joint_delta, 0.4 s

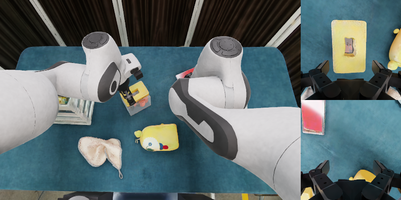R joints 5 -5 4 -146 1 140 19, 444 -179 167, 0 0 -100, -83 -56 0, 85. L joints -1 7 -17 -138 -9 143 1, 466 85 126, -5 -12 -99, -82 -55 11, 85. Camera 180 -31 841, 35 2 -94, 5 -100 -1

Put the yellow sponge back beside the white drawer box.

R500500500500500500500501 L494530504496515535490460
